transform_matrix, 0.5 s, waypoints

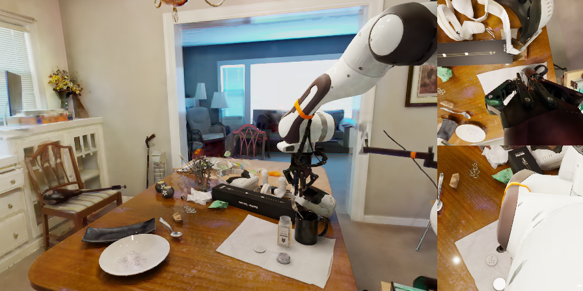R 380 -423 156, 2 -4 -100, -98 21 -3, 15. Camera 225 542 535, 45 -87 -20, -89 -46 -1
matrix: -0.210 -0.977 0.023 0.380 -0.977 0.209 -0.042 -0.423 0.036 -0.031 -0.999 0.156; gripper: 0.015

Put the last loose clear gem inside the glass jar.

matrix: -0.523 -0.852 -0.020 0.381 -0.851 0.523 -0.039 -0.399 0.044 -0.003 -0.999 0.195; gripper: 0.000
